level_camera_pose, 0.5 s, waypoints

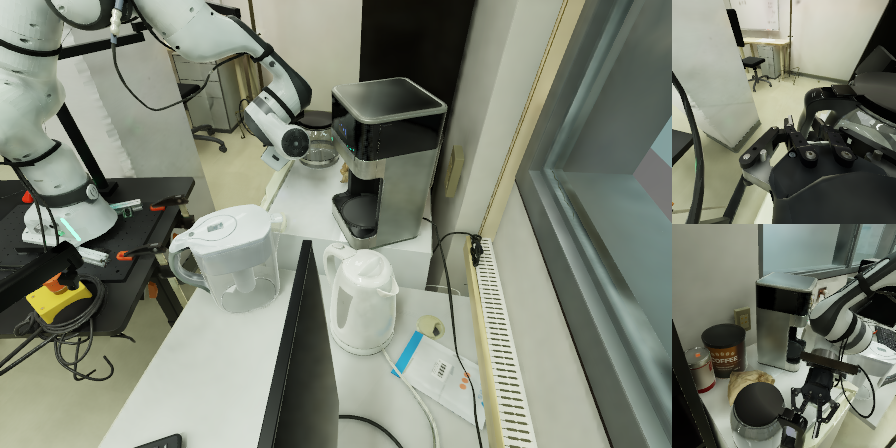R -180 544 1039, -24 42 87, 97 2 26, 38. Camera 645, 0 66 75, 100 0 0
R455636510476542587597502526038

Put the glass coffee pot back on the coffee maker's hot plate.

R456637513479542588597501523038
